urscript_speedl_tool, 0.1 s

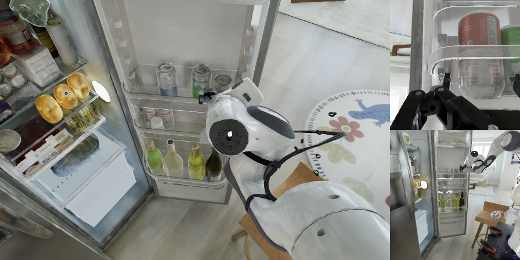R 87 531 554, 8 51 86, -99 -3 11, 79. Camera 1710, 0 79 61, 100 0 0

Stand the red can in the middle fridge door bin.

speedl(in_tool([0.003, 0.000, 0.059, -0.04, -0.05, 0.00]), a=5)
rq_move(26)
